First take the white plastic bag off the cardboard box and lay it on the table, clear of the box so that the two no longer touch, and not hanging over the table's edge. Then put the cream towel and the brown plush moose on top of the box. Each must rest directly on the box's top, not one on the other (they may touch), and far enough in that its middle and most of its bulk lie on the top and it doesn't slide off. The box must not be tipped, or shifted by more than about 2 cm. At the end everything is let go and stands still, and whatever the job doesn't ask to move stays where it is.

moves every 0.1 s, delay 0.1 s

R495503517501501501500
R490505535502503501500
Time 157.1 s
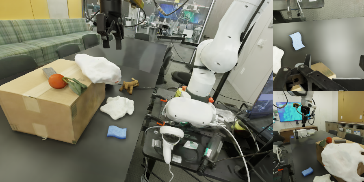C531 R483540376516594469460478411087e590451395

R484509559504505502500
R478512576505505503500
R475513585506505503500
R473513587506505503500
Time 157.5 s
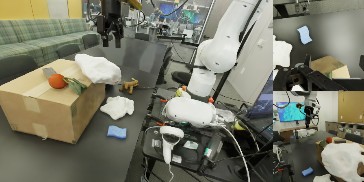C531 R480543392512595472456480413087e588451396

R471512587506505503500
R470512586506505503500
R470512586506505503500
R470512587506505503500
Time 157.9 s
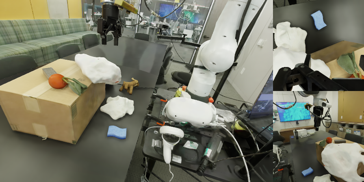C531 R474547418507597477450483415087e581452401

R470512587506505503500
R469512588506505503500
R469512589507505503500
R469512589507505503500
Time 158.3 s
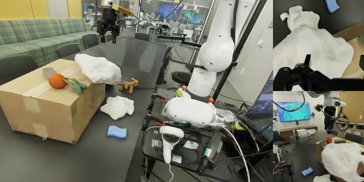C531 R468551443502598482445486418087e572454407

R469513590507505503500
R468513590507505503500
R468513591507505502500
R468513591507505502500
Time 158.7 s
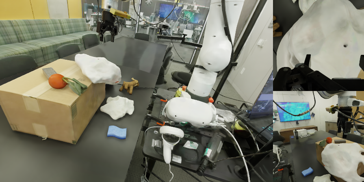C531 R461555469497599488439489421087e562459414

R467514592507505502500
R467514593507505503500
R467522591507505503500
R467529588507506503500
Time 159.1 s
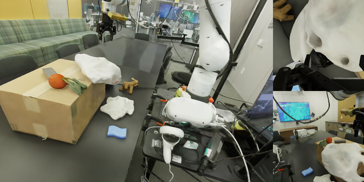C531 R454560498494600496433493426087e550470426

R468544579506505503500
R469556571505505504500
R472565556504504504500
R476570545504503504500
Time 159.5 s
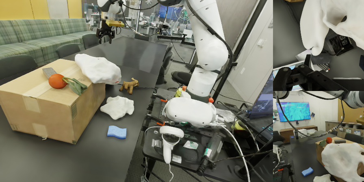C531 R450572517492600501429496429087e542482435

R480563532503502503500
R483554522502502503500
R487531514501501503500
R489513510
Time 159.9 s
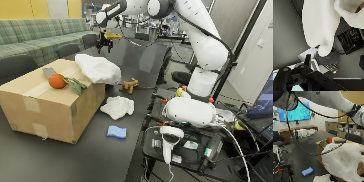C531 R446592525492600505428497431087e536494441

R492500507
R493494505
R494495504
R495497503
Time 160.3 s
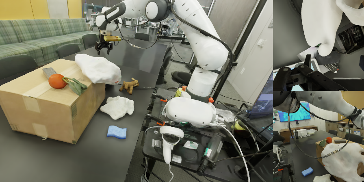C531 R445595526490599505428497431087e535497442

R497498503
R499500502
hold
hold
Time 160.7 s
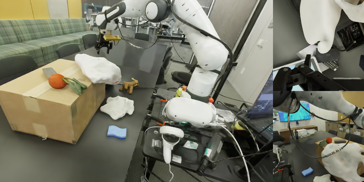C531 R444594527489599505427495432087e535497442

hold
hold
hold
hold
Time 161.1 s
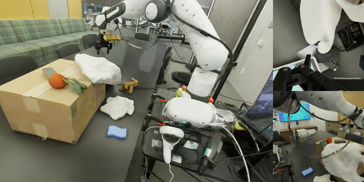C531 R444594527489599505427495431087e534498443

R501514500500501499500
R501528502500502499500
R500544503500503499500
R498555507501504500500
R496558509502505501500
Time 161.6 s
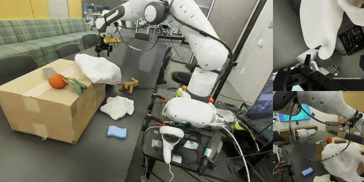C531 R445601527490599504427496432087e533501443

R494558510502505501500
R492550509502504502500
R490542508502503502500
R490532507502503502500
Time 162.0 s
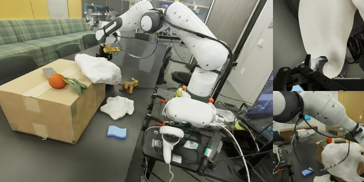C531 R445619528491600504426496433087e531511446

R490524506501503502500
R491514506501503502500
R492506505501503503500
R493502504501503502460
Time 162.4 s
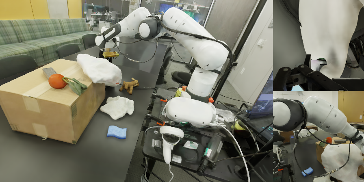C531 R444627529491600505426497433087e530519447

R494499503501503502460
R495499502501503502460
R496500501501503502460
R497501501501502501460
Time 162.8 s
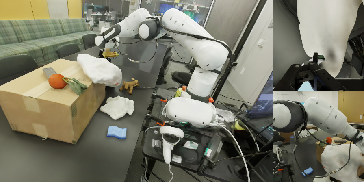C531 R443626530490599505425496434060e530520447

R499501501500501501460
R500501500500501500460
R500500501500500500460
R500500501501500500460
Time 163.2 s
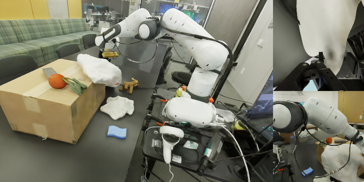C531 R443627530489599505424495435046e530520447

hold
hold
hold
hold
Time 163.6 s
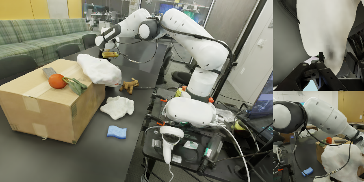C531 R442627530489599506424495435046e530519448

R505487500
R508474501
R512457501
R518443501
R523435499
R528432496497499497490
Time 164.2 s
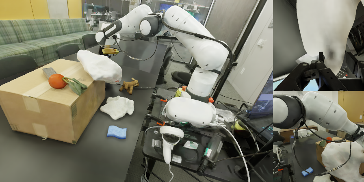C531 R442617533487599508424495435046e531514447

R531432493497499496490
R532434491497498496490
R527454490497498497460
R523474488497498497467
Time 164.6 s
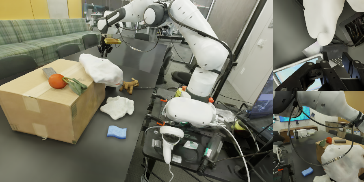C531 R446597535487599509423495436029e535502446

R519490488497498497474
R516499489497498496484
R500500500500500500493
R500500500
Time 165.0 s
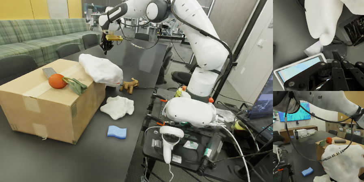C531 R448593534487599508423495437000e536498444

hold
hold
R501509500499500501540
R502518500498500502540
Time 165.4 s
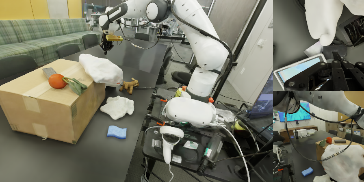C531 R448594534488599508423495437002e536498445

R503527500496501503540
R503533500495501504540
R502535500495500504540
R501534500495500505540
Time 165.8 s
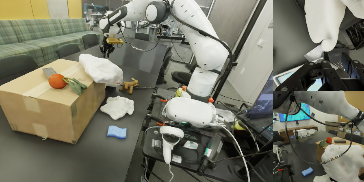C531 R450601534488599505422494438034e536500446

R499533499495500505540
R497532499495500505539
R494532499497499504530
R492532500498499504521
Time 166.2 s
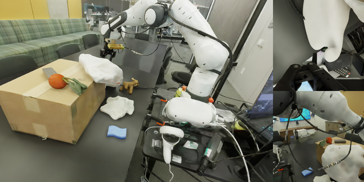C531 R451611533486599502422490438071e536504448

R489532501499499504512
R487531502499500504500
R486531504499500504500
R485532505499500503500
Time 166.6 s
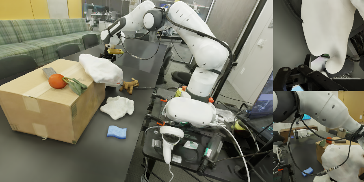C531 R451621532486599501422489438087e535510450

R485531506499500503500
R485531506499500504500
R486527506499500504500
R487523505499501504500
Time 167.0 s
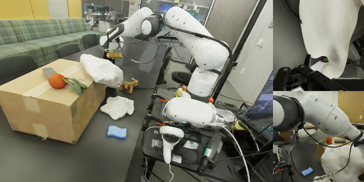C531 R449631532486599501423489438087e533518451

R488515505499501504500
R489507505499501504500
R490502505499501503500
R491500504499501503500
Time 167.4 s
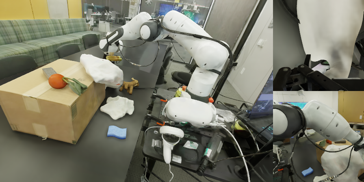C531 R448634533485599501423489437087e533523451

R492500503499501503500
R494501502498501503500
R496501501
R497501500
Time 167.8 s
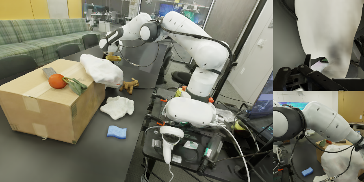C531 R447634534483599501422487438087e533524452

R499501500
hold
R500500498
R501499498
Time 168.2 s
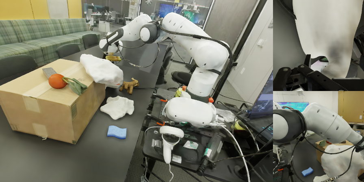C531 R446635534482598500422486439087e533525452

R501499498
hold
hold
hold
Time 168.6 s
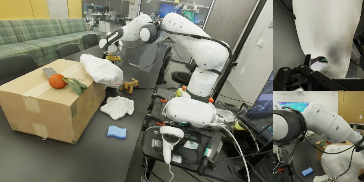C531 R446635534482598500423486438087e533525452

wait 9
R501499499500500499460
R501499499500500499460
R501499500500500500460
R501499500501500500460
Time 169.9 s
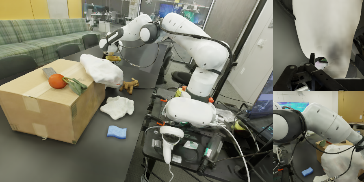C531 R446635534482598500423486438069e533525452

R501499500501500500460
R501500500501500500460
R501500500501500500460
R500501500501500500460
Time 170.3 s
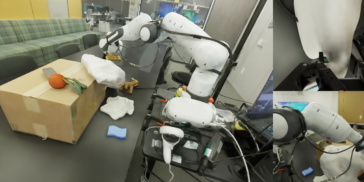C531 R446634533483598499423486438046e533525452

R499501501501500500460
hold
R499500501
R499501501
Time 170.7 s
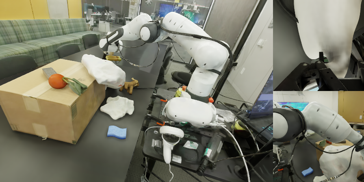C531 R447634533483598500423486438045e533524452

hold
hold
hold
hold
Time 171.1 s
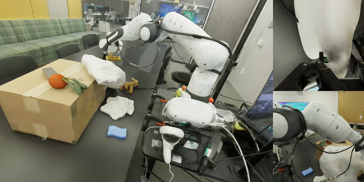C531 R446634533482598500423486438045e533523452

hold
R502491502
R504482504
R506473504
R508468503
R509467501
R510467500
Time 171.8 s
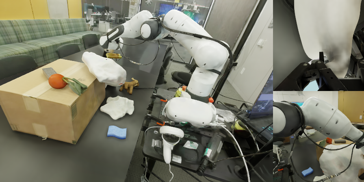C531 R447628536482598502423487438045e534520452

R510477497
R509487495497499498490
R508495494497499498490
R506499495497499498490
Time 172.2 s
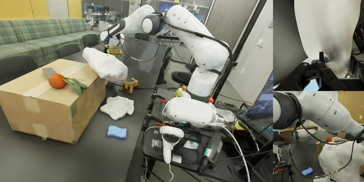C531 R448621536481598503422487438044e534514451

R505500496497499498490
R504499496
R503498498
R502498500
